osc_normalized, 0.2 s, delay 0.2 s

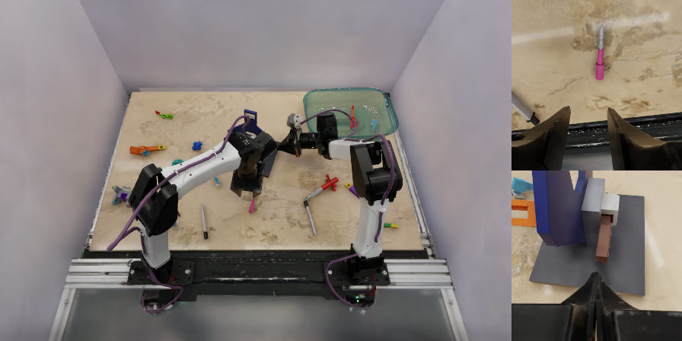R 432 -72 72, 17 95 -26, 98 -18 -3, 0. L 231 38 107, 13 -3 -99, -15 -99 1, 40. Camera -155 12 954, 48 0 -87, 0 -100 0

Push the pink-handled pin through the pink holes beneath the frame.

[0.000, 0.000, 0.000, 0.000, 0.000, 0.000, 1.00, 0.001, -0.018, -0.035, 0.003, -0.007, -0.011, 0.05]
